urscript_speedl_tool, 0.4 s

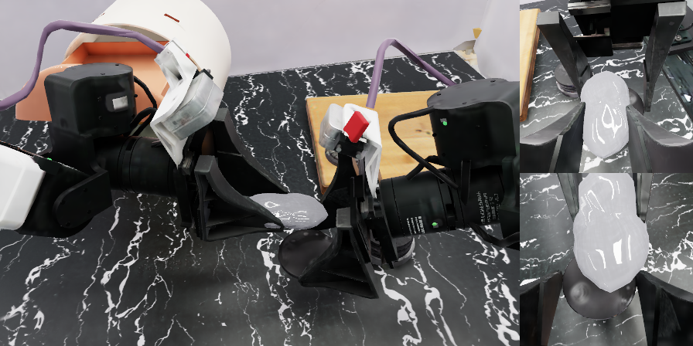R 37 339 246, -92 36 14, 17 5 98, 69. L -3 288 262, 99 9 -13, -14 4 -99, 36. Camera 433, -4 68 73, 100 6 0

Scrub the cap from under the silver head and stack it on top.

speedl(in_tool([0.001, 0.002, 0.000, 0.00, -0.01, 0.00]), a=5) # right
rq_move(96) # right
speedl(in_tool([-0.024, -0.001, 0.003, 0.00, 0.01, 0.01]), a=5) # left
rq_move(187) # left
